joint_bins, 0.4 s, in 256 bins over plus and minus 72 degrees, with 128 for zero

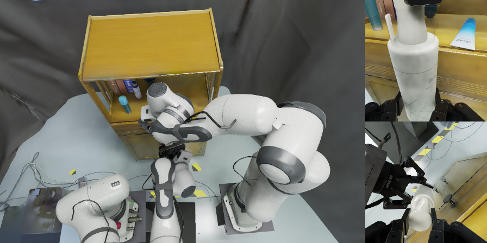R joints 71 -8 -22 -139 -4 132 -83, 310 45 114, 0 1 -100, 73 69 1, 34. L joints 21 -70 -120 -161 -17 168 -102, 313 48 -21, 87 23 -44, 26 -97 0, 46. Camera -138 -15 1081, 46 -2 -89, -8 -100 -2

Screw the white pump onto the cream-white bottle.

120 129 136 128 131 129 200 0 128 128 128 128 128 128 128 19
